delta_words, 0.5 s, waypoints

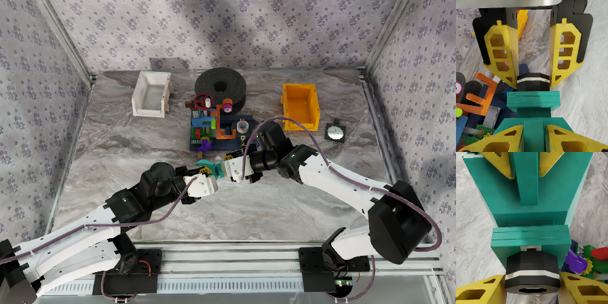R -7 786 395, -77 62 15, -26 -52 81, 30. L -66 759 356, 71 44 55, 28 54 -79, 10. Camera 947, -1 87 49, 100 1 0

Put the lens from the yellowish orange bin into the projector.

R near 4 tipnear 25 cw 5 tipright 3 close 13 L right 2 up 2 near 2 cw 1 tipright 1 close 10
